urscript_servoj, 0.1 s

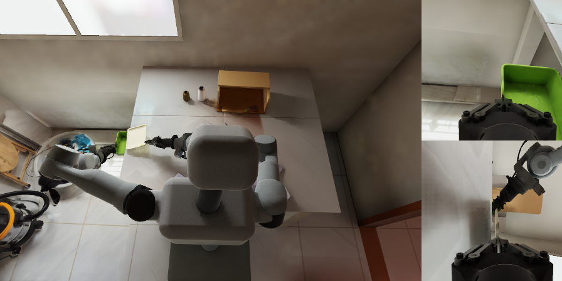R joints -2 79 -66 80 -34 3 -4, 427 360 54, 18 93 -32, -3 33 94, 6. L joints 134 23 -32 -75 -122 -21 19, 477 577 -73, 74 -9 -66, 0 -99 14, 2. Camera -189 -18 1244, 47 1 -88, 2 -100 0
servoj([-0.0336, 1.3828, -1.1585, 1.4006, -0.6007, 0.0475, -0.0775]) # right
rq_move(238) # right
servoj([2.3396, 0.3928, -0.5664, -1.3005, -2.1251, -0.3695, 0.3348]) # left
rq_move(248) # left

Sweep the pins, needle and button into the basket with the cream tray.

servoj([-0.0359, 1.3472, -1.1619, 1.4158, -0.6135, 0.0583, -0.0522]) # right
rq_move(255) # right
servoj([2.3586, 0.3916, -0.5756, -1.2644, -2.1363, -0.3614, 0.3658]) # left
rq_move(255) # left
